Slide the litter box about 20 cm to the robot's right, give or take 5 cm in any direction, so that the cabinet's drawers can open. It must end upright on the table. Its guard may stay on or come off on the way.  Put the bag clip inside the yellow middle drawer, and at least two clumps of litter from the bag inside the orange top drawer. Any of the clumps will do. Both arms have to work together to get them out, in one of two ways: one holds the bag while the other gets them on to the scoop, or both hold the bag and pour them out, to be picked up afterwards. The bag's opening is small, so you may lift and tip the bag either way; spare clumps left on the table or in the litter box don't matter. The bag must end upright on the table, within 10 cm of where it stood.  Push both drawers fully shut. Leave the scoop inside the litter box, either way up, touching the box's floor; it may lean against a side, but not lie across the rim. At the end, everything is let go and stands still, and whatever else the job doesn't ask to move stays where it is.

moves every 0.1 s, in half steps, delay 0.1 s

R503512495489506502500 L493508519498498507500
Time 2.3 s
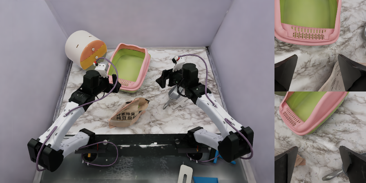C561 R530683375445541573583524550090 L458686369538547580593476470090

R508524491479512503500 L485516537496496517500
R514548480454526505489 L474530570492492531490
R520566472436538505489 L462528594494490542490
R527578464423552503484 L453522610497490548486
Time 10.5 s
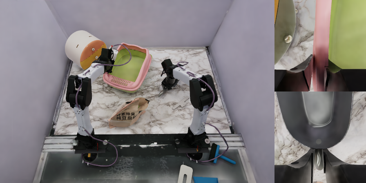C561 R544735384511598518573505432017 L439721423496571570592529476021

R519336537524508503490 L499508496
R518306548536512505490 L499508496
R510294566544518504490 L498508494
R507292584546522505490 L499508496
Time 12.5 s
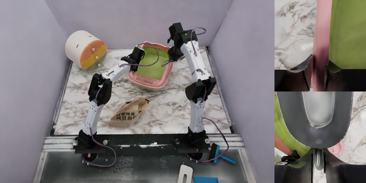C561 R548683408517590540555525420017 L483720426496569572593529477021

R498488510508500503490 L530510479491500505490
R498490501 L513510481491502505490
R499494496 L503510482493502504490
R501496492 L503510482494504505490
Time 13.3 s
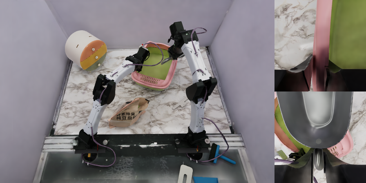C561 R548681410516588544554530421017 L489720426495570572593529478021

R499502496 L504508486494502505490
R499502496 L504508486495502504490
R497502497 L502508487494504502490
R497502497 L501508489495504504490
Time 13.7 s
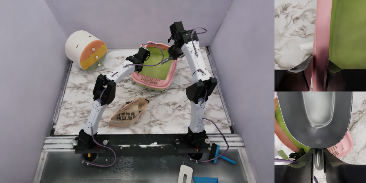C561 R548681410516588544554530421017 L489720425495570572593529478021

R497502497 L501508489494504502490
L499508490494504502490
L499508490494504502490
L501508489494504502490
L499508490494504502490
L499508490494504502490
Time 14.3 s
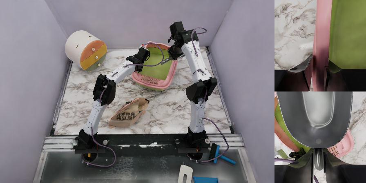C561 R547681410516588544554530421017 L489720425495570572593529478021

L499508490494504502490
L499508490494504502490
L499508490494504502490
L504500489494504502540
L506490489494504502540
L505490490495504504540
L497460518513498502509
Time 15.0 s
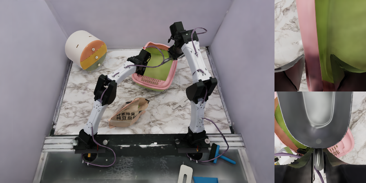C561 R547681410516589544554529421017 L491726420497577564592527472058

L492426531520494501505
L494406532523494502500
L503366524521494497500
L509326519523494493500
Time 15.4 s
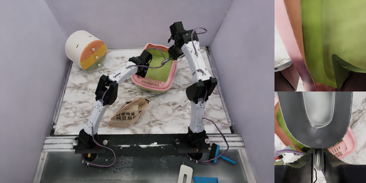C561 R547681410516589544554529421017 L493726416496581559591526469065

R482506507501500502490 L499288508523490477500
R462512514505500503490 L482272497522486465500
R421524529509500508490 L422300507533468474496
R382536541515500514490 L369312526547450483500
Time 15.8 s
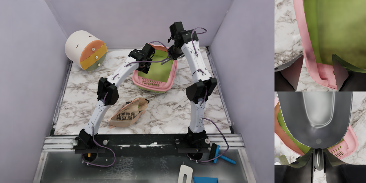C561 R546681410515588544554530422017 L497712412502583556594518470065

R353554554517502517490 L333320555567434492492
R347572564516504518490 L314326585582424497494
R378606564506508510490 L316354605594418501491
R409624560498510504490 L324378605596418504495
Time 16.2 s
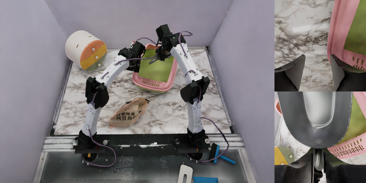C561 R523687414506586550555539426017 L475703409486578560598520497055

R447632552493512498490 L330404600596416507492
R470636545488510492490 L333412598600416508495
R484634540486508491490 L335412593603416509492
R492636536486506491490 L334410586606416509495
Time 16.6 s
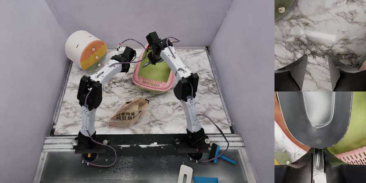C561 R518702419508589545554534423017 L457712413463566565593526526047

R495626534489506491490 L347398577603422509494
R498612531491506492490 L360388571600428508500
R501608523491506492490 L387380562589438508500
R500610516488506492490 L404382551579448508500
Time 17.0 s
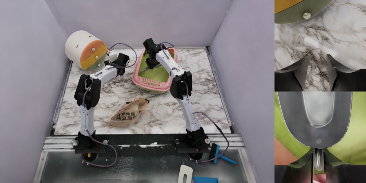C561 R516721421512592537555525420017 L439719418441546566580520557041

R501594513491506492490 L425386542565458507500
R502580509492506494490 L438394533555466508500
R501554510496506495490 L444398527546472507500
R502534511 L447402525542474509500
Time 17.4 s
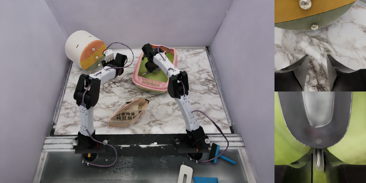C561 R516731421514594532556519419017 L437717420437539567576513564041

R502522511 L449404521538474510500
R502520511 L449402521536476508500
R502522511500506497524 L453406519533476508500
R504522510500506497524 L465414517532482506500
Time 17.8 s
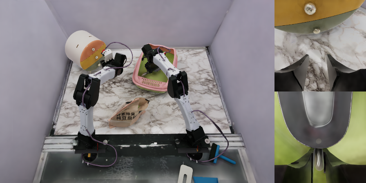C561 R516732421514594532556519419017 L433715421433535565572510569041

R504520507500504497522 L479420513528486505500
R507524496496504495500 L494430511524492503500
R508522493496502495500 L497452505515494502500
R506522492 L500478503507496502500
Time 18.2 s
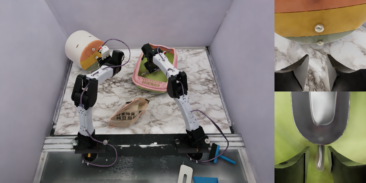C561 R516732423515593534554521419039 L430706423429527565568504573041

R505518493 L500504500
R502512493 L502518499
R500504497 L502520499493502501500
L502520499493502501500
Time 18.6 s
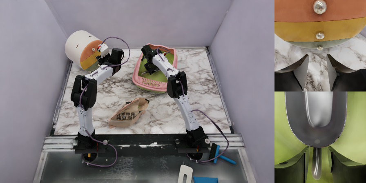C561 R517734423516593532554519418039 L430702423427524565567501575041

L502520499494502500500
L502518499494502500500
R498496501 L502518499494502500500
R500496500 L503518500494502500500
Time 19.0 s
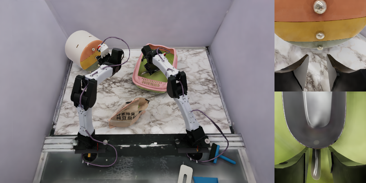C561 R517735422517593532554518418039 L429703423427524564567502575041

R500496500 L504516499
R500496500 L503516500
R500496500 L504512502
R498496501 L503508503
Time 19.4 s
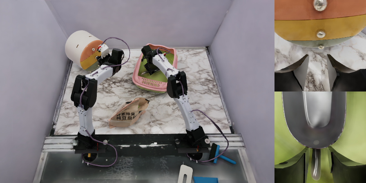C561 R517735422517593532554518418039 L429704423427525564567503574041

R500496500 L504504502
R498494501
R498496501
R498496501
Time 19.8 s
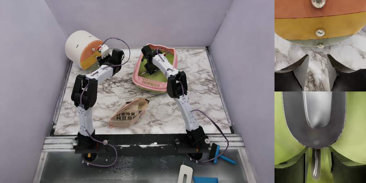C561 R517735422517593532554518418039 L430705423428526564567504574041

R497474500503500503500 L489500512
R497452500507500505500 L481502524
R496404498515500508500 L469504540
R493358495523500512500 L459502554
R499314490529500515500 L454494553
R507290483533500516500 L457488551
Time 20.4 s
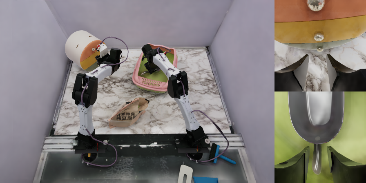C561 R517728422515592535554522419039 L426707427427527563567504574041

R524302458523490512500 L467484542
R543332434514480504500 L476482537
R572386397496456493506 L487484527
R591428373485434486506 L494486518
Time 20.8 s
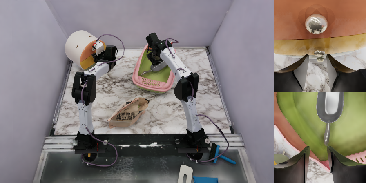C561 R520699418508587548555536425040 L420708433427527563566504575041

R606466360483416483509 L498488513
R607480364488404486505 L499486511
R597504373499396490508 L498486510
R587520384508390493505 L498486510
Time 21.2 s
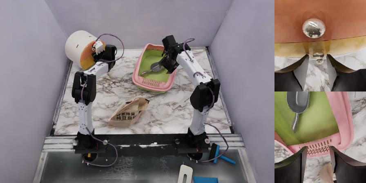C561 R542696392501593537582520446050 L420707433428527564567504574041

R581542392517388496508 L499488508504500502460
R578552403523388496505 L498490507504498502460
R572562409534388497507 L498494504501498502475
R566566414541388496500 L500496503503498500480
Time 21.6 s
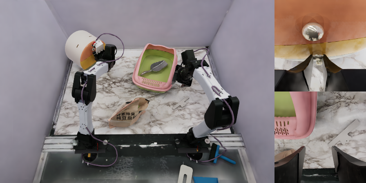C561 R559706371488593534598517487059 L420707434428526564567504574022

R557572419549390495507 L498496501503498500480
R551570424556392494505 L497496500503498500480
R539562442557402493506 L515496487
R529554454556412494500 L532496472
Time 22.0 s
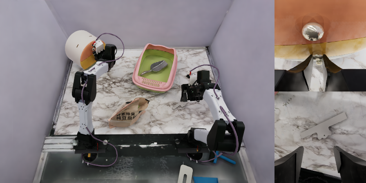C561 R572721352476589540595513529067 L420707435428526564567504574022

R512534477549426495500 L551496455
R502524490541438499500 L567496437
R490506506533454501500 L581498422
R484498512525468505500 L585496415
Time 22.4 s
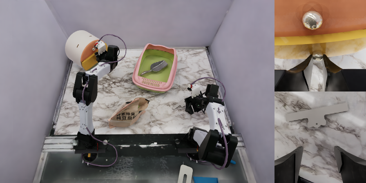C561 R577727346470584545586504551068 L424707431427524564566504575022

R479492516518478506500 L582496415
R481490514515484508500 L578496416
R481492511511488509500 L566496424
R481494509509490511500 L554496431
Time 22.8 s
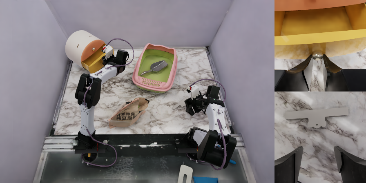C561 R577727347467582547581499558068 L437706422426523563566504575022

R482496507508492509500 L533496447
R486496505505494506500 L518494460
R491498502504496505500 L508494469
R496498501 L502494475
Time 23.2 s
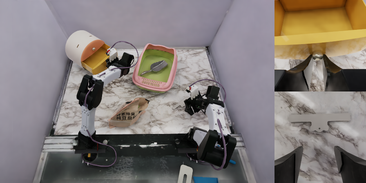C561 R575727348463579548579500561068 L442706418427523564566504575022

L502494475
L500494476
L499496477
L496496483
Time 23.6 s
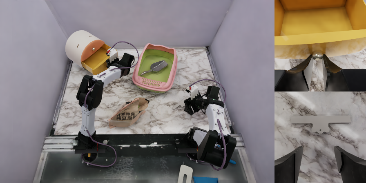C561 R574726348461578549579500562068 L442706417427524564567504574022

L494496490
L493496495
L493496498
L493496498
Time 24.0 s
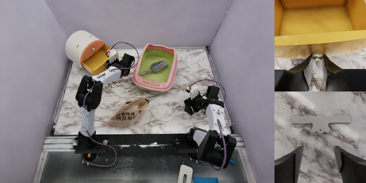C561 R574726348461578549579500562068 L443706415428526564567503574022

L493496498
L494496500
L494496500
L497496500
L497496500
L497496500
L496496501
L496496501
L497496500
L497496500
L497496500
L497496500
R495516510 L497496500500500503520
R491534521 L497496500500500503520
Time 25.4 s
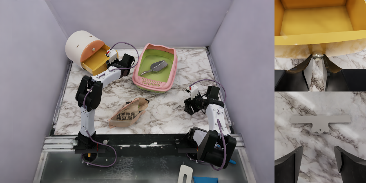C561 R574727348462578549579500562068 L443706415428526564567503574022

R484550533 L497496500500500503518
R477556544 L507504502497504497500
R478544548504502499496 L526506490495506494500
R484532551507504499500 L543502479493508495500
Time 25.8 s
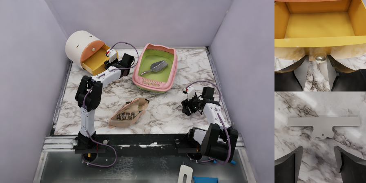C561 R572735349461580545578503563068 L441704415425521563565503576040

R493512543509504498500 L549498471493506495500
R496502532510504499500 L557488469496506495500
R497500518 L543488479498504494500
R496500511 L521496487
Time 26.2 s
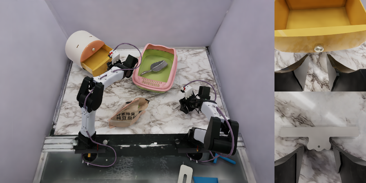C561 R571738354462579548579500562065 L447703411427522564566504575040

R495500510 L506506495495500497500
R494500508 L506508498
R495500507 L507504502
R497502503 L505504503
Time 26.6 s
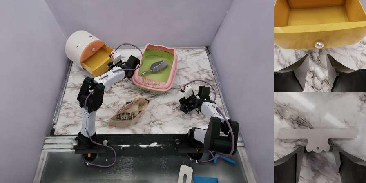C561 R571738355462579549579499561065 L448703409427523564566504575040

L507506505
L505512503
L506514500
L504516502
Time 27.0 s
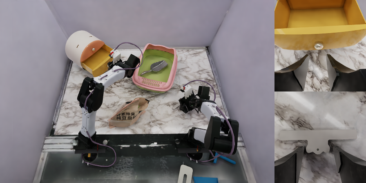C561 R570738355462578549579500561065 L448701410427523564566503575040

L504518502
L504516502
L504514502
L504512502
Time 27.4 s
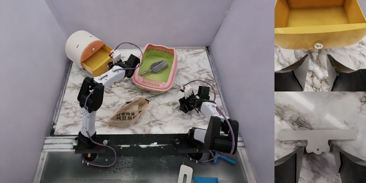C561 R570738355462578549579500561065 L449702410427524564566503575040

L503506500
L501502502
hold
hold
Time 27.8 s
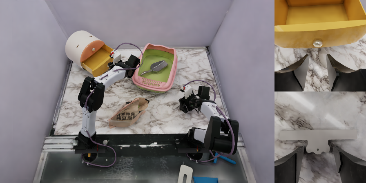C561 R570738355462578549579500561065 L449703410427525564567504574040

R500500500497500500460
R500500500497500500460
R499500498497500500460
R499500498497500500460
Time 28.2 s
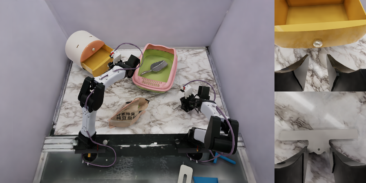C561 R570738355462578549579499561044 L449703410427525564567504574040

R499500498497500500460
R499500498497500500460
hold
hold
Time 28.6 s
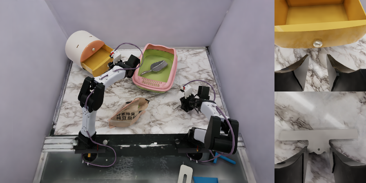C561 R570738356462578549579499561044 L449703410427525564567504574040

hold
hold
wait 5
R506482489 L500480494502512499500
R512464484 L502458487502524499500
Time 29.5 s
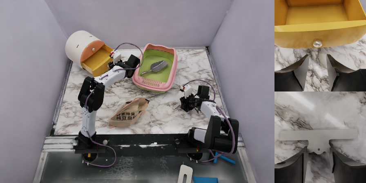C561 R570738356462579548579500562044 L449703410427525564567504574040

R504426486503496503490 L502418472500546500500
R496392501511492504490 L505368466503564497500
R462366538521482506490 L518346471504580483500
R430360563525474510490 L531352481499588474500
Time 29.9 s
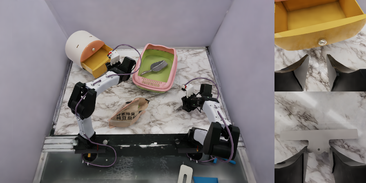C561 R571726353462580547579501561044 L448692404445527579582504557040

R403368574524470516490 L543408492483592462500
R393376578523470520490 L554468495463596455500
R390378580521474521490 L567506495449598444500
R387376583523474523490 L579514484442598434500
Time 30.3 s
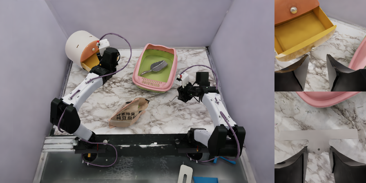C561 R556709363451575545568500574044 L450677406483541590596487524040

R382372584522474526490 L588510474442594424506
R381372582522472526490 L593514467438592416506
R378372579521472527490 L596514458437588409506
R373372576521470527490 L593504454437584403500
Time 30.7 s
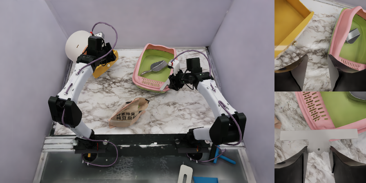C561 R539694375440568541557501582044 L456678409531559574590457497046

R366380572521468530490 L587490448440576401500
R360388571521466530490 L583474446445572400500
R353408572519464531490 L573464447452562409500
R349424576518464530490 L561456452460554418500
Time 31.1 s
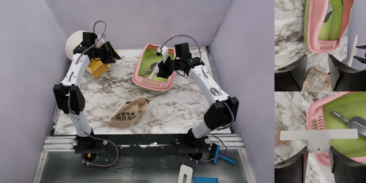C561 R522682385429561535546502589044 L464681408568556548567426492047

R350448575518464530490 L547454456469544434500
R353462575518466530490 L534452463477534446500
R371470565518468530490 L521456469487524461500
R387470559521472530490 L513462473492518473500
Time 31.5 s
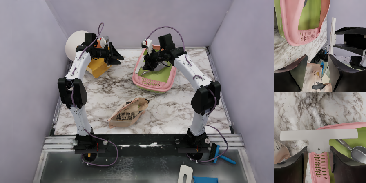C561 R501682396420556523532506595044 L470680405587541528544410496047

R415462545522478528490 L507468481499514480500
R434454537522482526490 L504476483500510484500
R454444527523486523490 L504478486498510486500
R467438520523490520490 L502480487499508487500
